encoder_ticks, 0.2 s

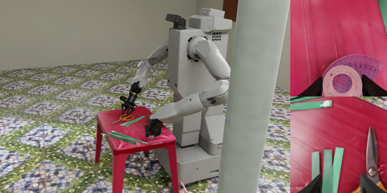R joints -30 -49 68 116 -77 -33 -39, 482 -61 71, 54 34 -77, 48 -88 -5, 45. L joints 43 69 -84 -105 18 5 44, 389 223 17, -8 -57 -82, -99 16 -2, 46. Camera 979 1692 870, -33 -88 -34, -94 35 0
1708,1494,2819,3362,1169,1672,1603,45,2540,2838,1091,851,2250,2107,2554,46

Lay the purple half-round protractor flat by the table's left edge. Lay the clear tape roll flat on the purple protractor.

1706,1482,2806,3346,1158,1676,1617,44,2540,2838,1091,851,2250,2107,2553,57
